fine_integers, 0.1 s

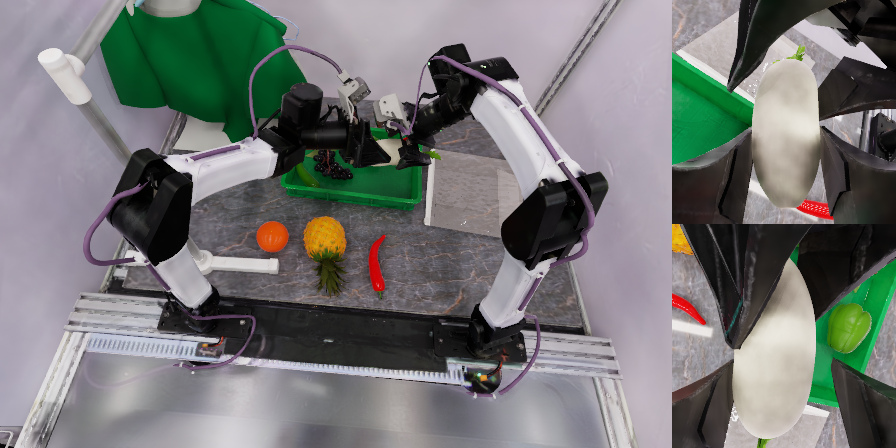R 347 -84 242, 1 67 -75, 92 28 26, 75. L 331 -50 251, 28 -94 -19, -85 -34 41, 49. Camera -184 13 837, 49 2 -87, 8 -100 2
34699,-8442,24206,-14591,-21748,-8395,7548,33083,-5021,25150,17140,-7729,10222,4882

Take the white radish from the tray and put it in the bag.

34664,-9807,24781,-14734,-21599,-8250,7516,33446,-4741,24785,17462,-7560,10310,625
